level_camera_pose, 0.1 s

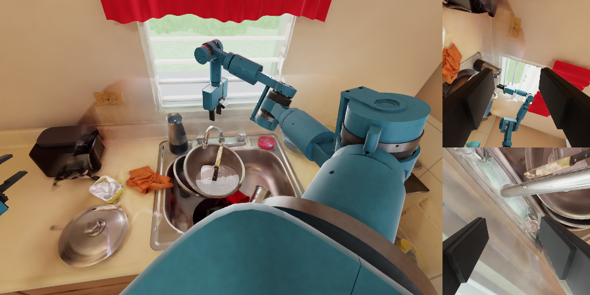R -9 580 796, 1 100 1, -50 1 -86, 50. L -502 415 334, 20 17 96, -22 -95 21, 45. Base. Head -50 45. Camera 765, 2 71 71, 100 -3 0
R498645449501600501450501414050 L374604333520517596478405521045 B500500500 E500500

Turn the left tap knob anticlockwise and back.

R486651449500600501449501414050 B500500503 E501500
